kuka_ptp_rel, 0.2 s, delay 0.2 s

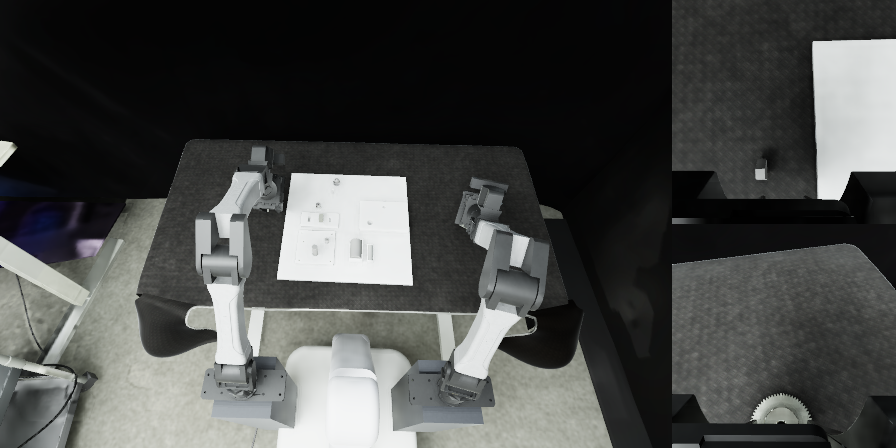R joints -14 115 65 11 0 0, 483 -368 24, 76 -18 -63, -24 -97 0, 47. L joints -2 127 102 -40 0 1, 487 233 39, 41 -2 -91, -5 -100 0, 36. Camera -122 18 969, 52 2 -85, 3 -100 -1

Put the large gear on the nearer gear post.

R: GRIP(47.8)
L: PTP_REL {A1 0.64, A2 0.03, A3 -0.34, A4 0.27, A5 -0.03, A6 -0.15}
L: GRIP(35.6)
